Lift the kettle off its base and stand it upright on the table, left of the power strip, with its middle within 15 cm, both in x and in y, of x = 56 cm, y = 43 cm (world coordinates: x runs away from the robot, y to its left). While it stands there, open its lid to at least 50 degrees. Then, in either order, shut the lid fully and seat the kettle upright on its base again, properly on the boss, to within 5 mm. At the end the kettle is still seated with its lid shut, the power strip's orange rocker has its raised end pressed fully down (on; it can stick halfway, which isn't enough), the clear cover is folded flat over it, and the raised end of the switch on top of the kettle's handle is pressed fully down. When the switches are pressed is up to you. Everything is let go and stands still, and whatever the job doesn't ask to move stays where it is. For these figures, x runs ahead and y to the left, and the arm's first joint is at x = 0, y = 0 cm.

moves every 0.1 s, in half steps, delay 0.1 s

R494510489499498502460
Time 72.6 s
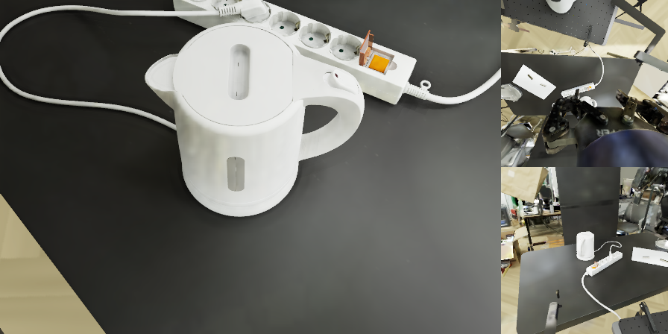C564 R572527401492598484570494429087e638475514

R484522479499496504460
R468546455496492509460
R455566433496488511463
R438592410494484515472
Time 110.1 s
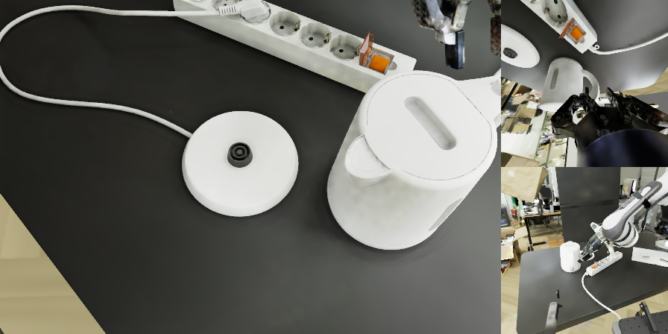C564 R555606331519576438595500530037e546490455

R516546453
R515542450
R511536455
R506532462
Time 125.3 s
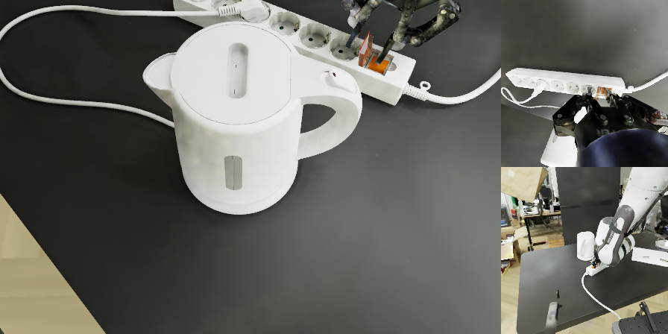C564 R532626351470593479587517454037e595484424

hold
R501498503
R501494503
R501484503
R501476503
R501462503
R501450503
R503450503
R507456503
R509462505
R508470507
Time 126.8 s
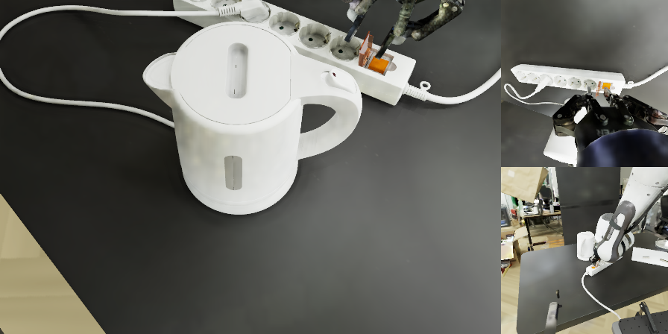C564 R532621350470593479587517454037e596481426

R507490509
R505498508
R502502505
R499504502
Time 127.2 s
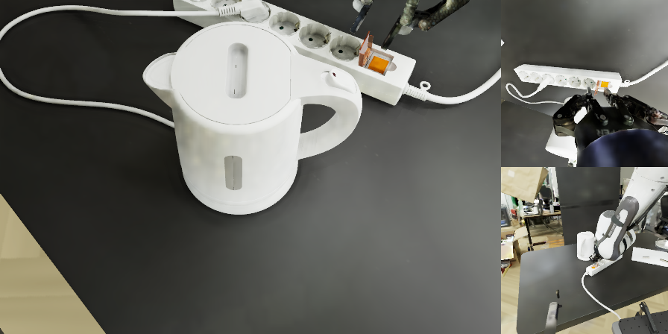C564 R533620351471593479587517454037e597480427

R496504499
R497502497
R498502495
R498502495
R498502495
R498502495
R498502495
R498502495
R510514485504500489540
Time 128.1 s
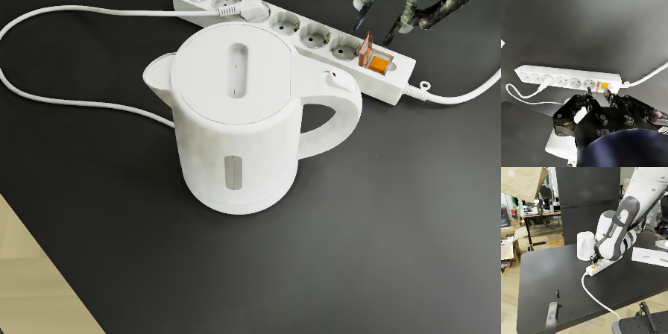C564 R534620351471593479587517454039e595480428

R523526473509502478540
R534534466510502468540
R535532460512504464539
R534522462507502464530
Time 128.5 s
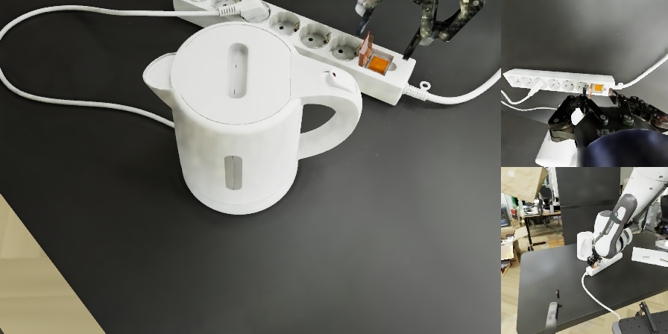C564 R539623348483597484588508453073e591481428

R538514463503500465520
R538516468500498472511
R536520473500498478500
R532528478501498485500
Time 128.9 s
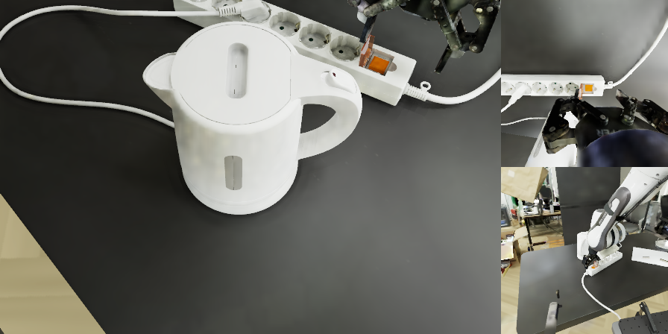C564 R543625345494599485588498453089e586482428

R531534480502498490500
R525536484501500492500
R520536488500500494500
R512528490
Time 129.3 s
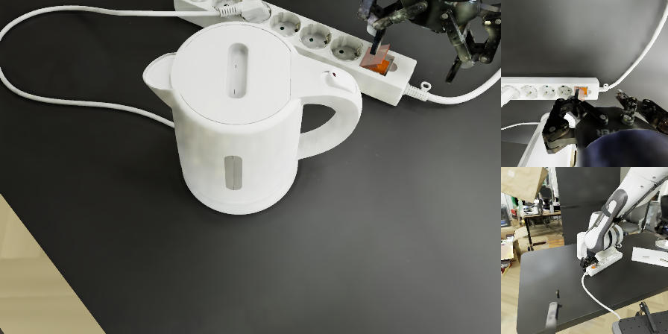C564 R546629344496599487589497454089e585483426

R507518488
R505512487
R505510487
R505482487
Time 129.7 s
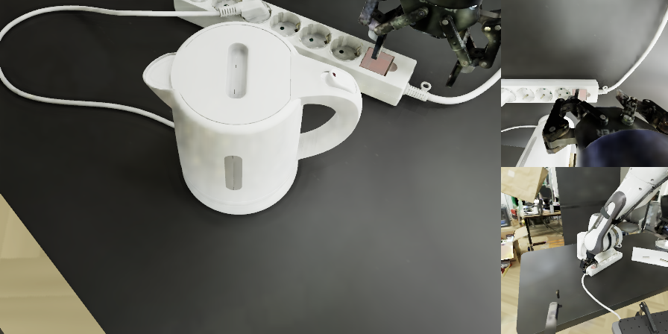C564 R547629344497599487589497454089e585484426

R505454487
R498418482497494497500
R495386481499488497500
R487360478501480498500
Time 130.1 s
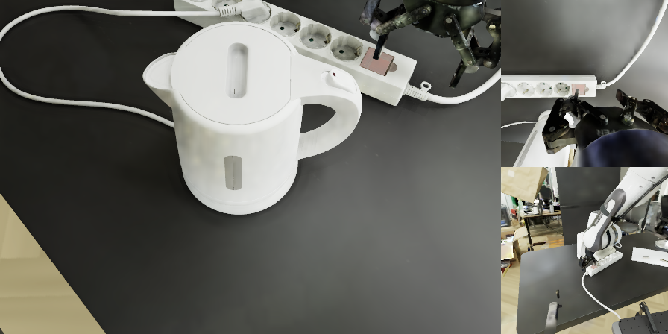C564 R546620340497599485590496456089e586481429

R481348478504474501500
R473352477504472501500
R469362475504470501500
R462388466506472502500
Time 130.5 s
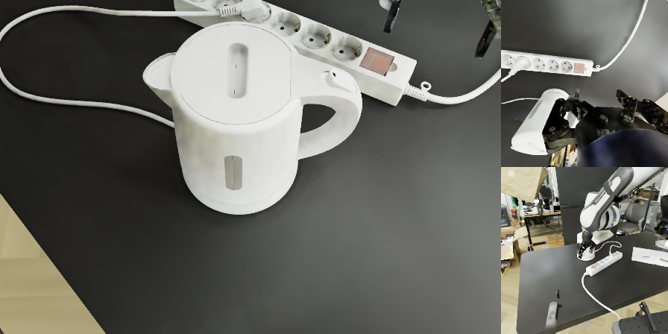C564 R543601335498599484594497466089e587476434

R456412457506472502500
R451444443505472504500
R445470432504472501500
R439494419504474501500
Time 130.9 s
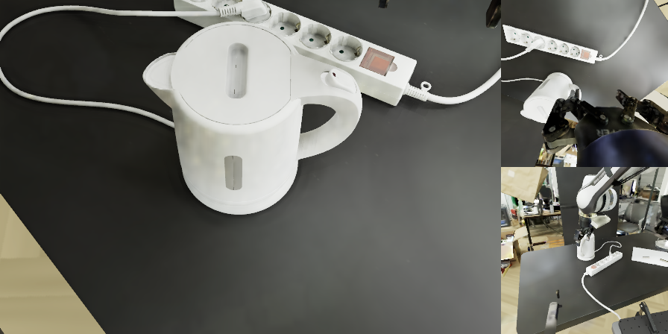C564 R537589328498599485598499478089e586476435

R434508410504474501500
R450512429504480501500
R467512453504486500500
R484508475504492500500
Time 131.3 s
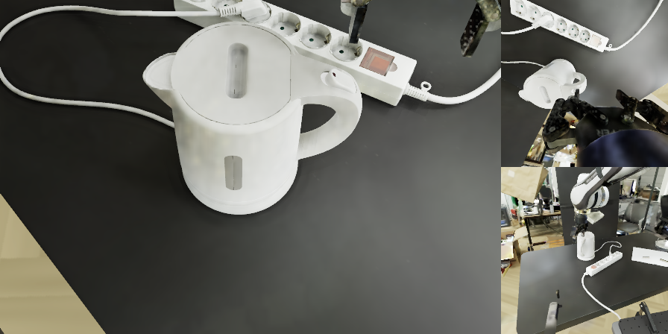C564 R530590318498599485599500487089e582482429

R492500486503494499500
R497494492
R497494497
R496496499
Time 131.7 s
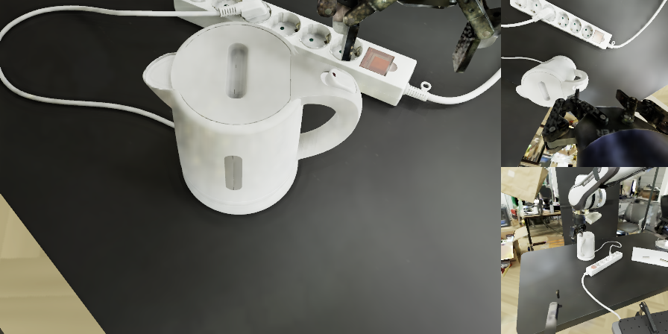C564 R529590317498599486599500489089e581485427

hold
hold
hold
hold
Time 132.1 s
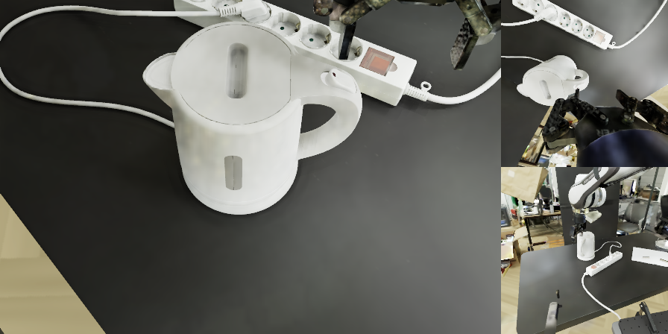C564 R529590317499599486599500489089e580485427

hold
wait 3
R503508497500504500500
R505518493500506500500
R505526493500506500500
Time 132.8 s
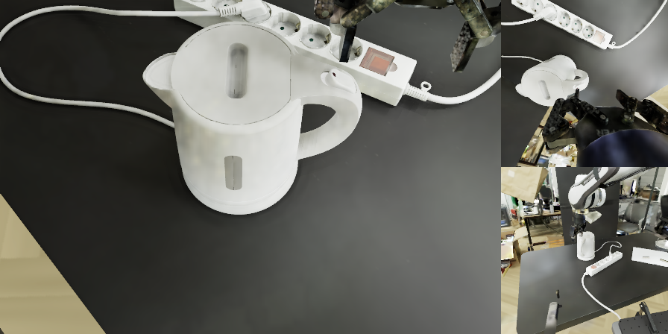C564 R529590317499599487599500489089e580485426

R505530493500506500500
R499528491499506502500
R495526490497506501500
R492524488497506503500
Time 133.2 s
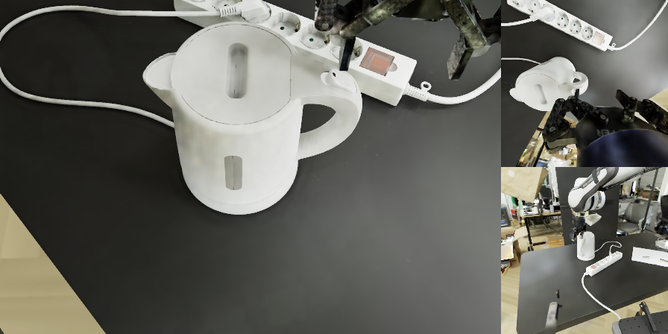C564 R529594317500599488599499489089e579487425

R489522489497506503500
R491516490497506503500
R492512493497506503500
R492510493497506503500
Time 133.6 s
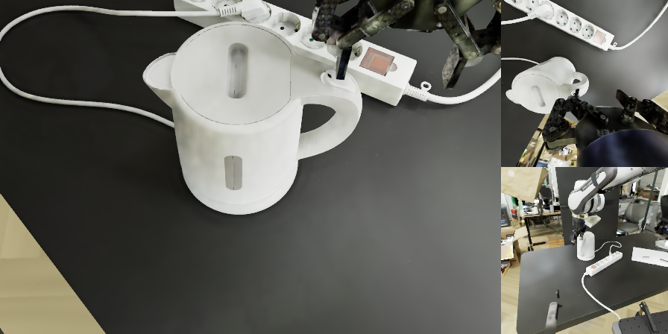C564 R529596317500599488599499489089e579488425

R492508493497506503500
R492508493497506503500
R492508493497506503500
R493508495497506501500
R496506499
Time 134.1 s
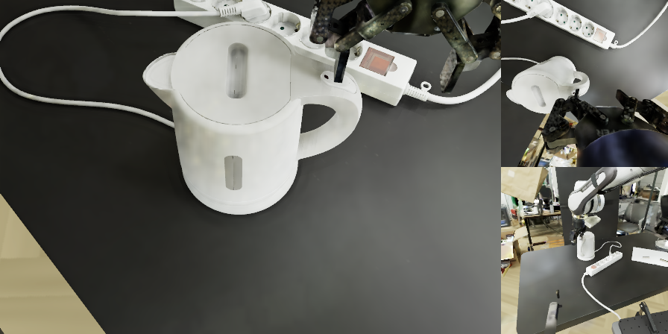C564 R528597316499599487599500487089e579488424

R497506501
R497506501
R497506501
R499506502
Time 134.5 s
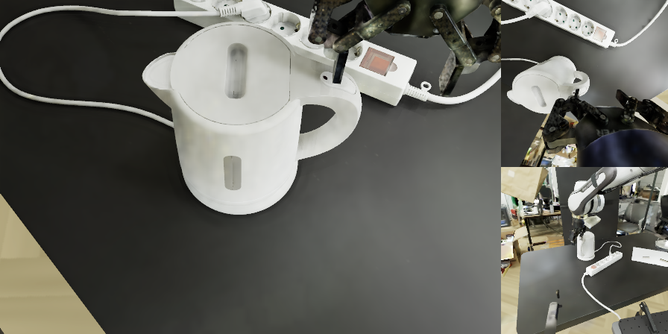C564 R528596316498599486599500486089e579488424

R499506502
R499506502
R499506502
R499506504
R499506504
R499496504
R499486504
R501470503
R503454503
R512432502
R525410503
R538394506
R548384510
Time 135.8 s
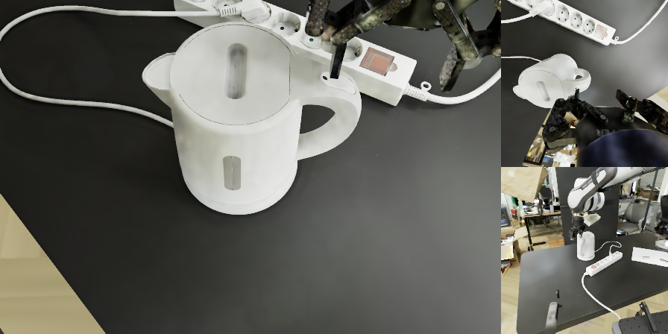C564 R528591314498599485599500486089e580486425

R544408515
R535434516
R525460518
R518474520
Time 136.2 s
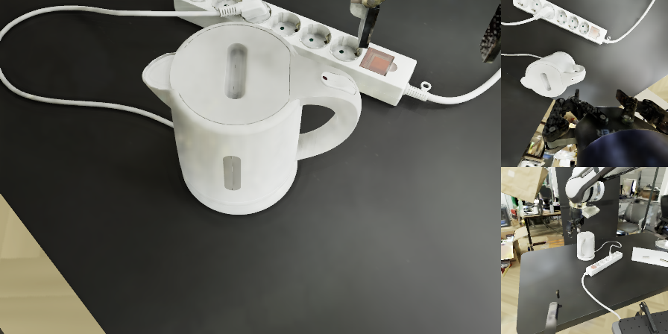C564 R531582313497599484599500486089e582483428

R516478519
R517478517
R516478515
R513480511
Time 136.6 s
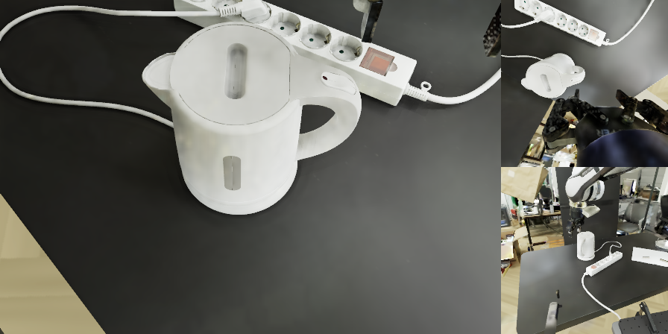C564 R532580315498599486599500486089e582482429

R510486508
R506496507
R503502503
R501506503
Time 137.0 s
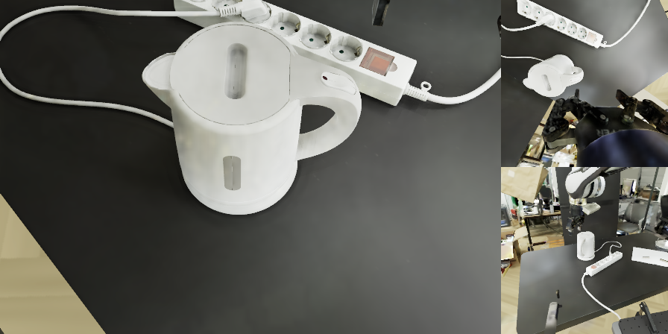C564 R533579316499599487599500486089e583481430

R501504498
hold
R500500496
R498500495
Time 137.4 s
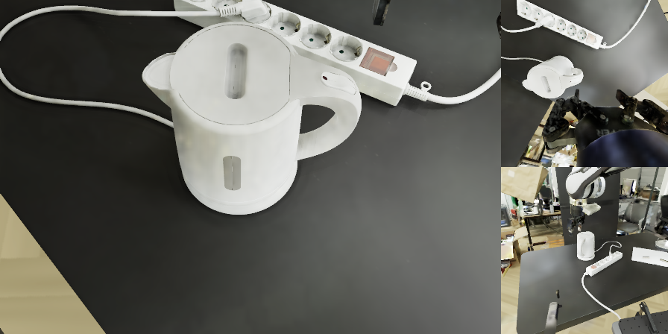C564 R534579316499599487599500486089e583481430

R498500495
R498500495
R498500495
R498500495
R498500495
R497500497
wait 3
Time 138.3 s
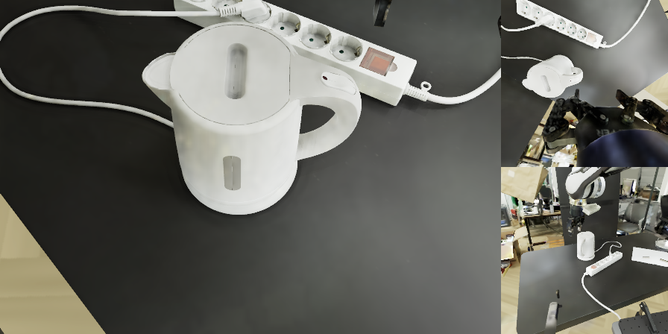C564 R533579316498599487599500486089e583481430

hold
hold
hold
hold
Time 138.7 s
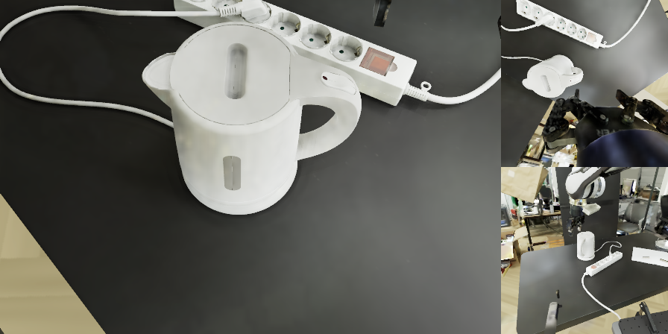C564 R533579316498599487599500486089e583481430

hold
hold
hold
hold
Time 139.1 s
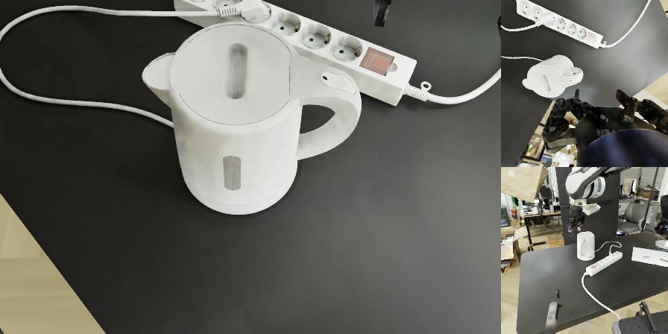C564 R533579316498599487599500486089e583481430

done
